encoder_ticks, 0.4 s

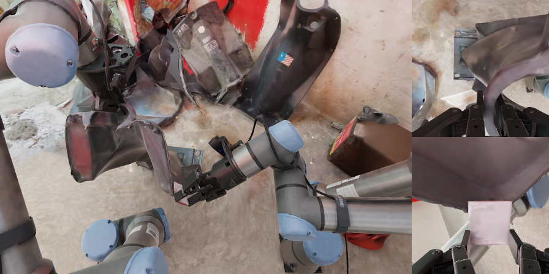R joints -4 -61 -130 -24 111 83, 67 83 401, -31 78 -54, 6 -55 -83, 49. L joints -72 -63 -78 -128 81 113, 261 252 529, 7 -14 -99, -99 9 -8, 16. Camera -134 40 980, 57 -2 -82, 1 -100 3
1999,1357,567,1770,3313,2995,49,1229,1331,1156,597,2970,3331,16

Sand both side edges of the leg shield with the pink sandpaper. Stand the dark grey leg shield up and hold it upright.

1997,1347,559,1801,3317,3000,38,1229,1331,1156,597,2970,3331,0
